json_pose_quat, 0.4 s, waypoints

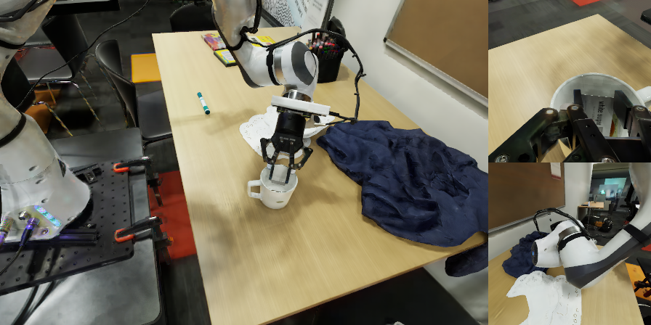R 519 -109 92, -48 -72 -50, -83 56 -1, 37. Camera 264 -463 581, 28 63 -72, 94 -34 6
{"arm": {"position": [0.519, -0.109, 0.092], "rotation": [0.439, 0.404, -0.767, 0.236], "gripper": 0.037}}

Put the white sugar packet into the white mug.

{"arm": {"position": [0.518, -0.109, 0.092], "rotation": [0.442, 0.406, -0.766, 0.232], "gripper": 0.052}}
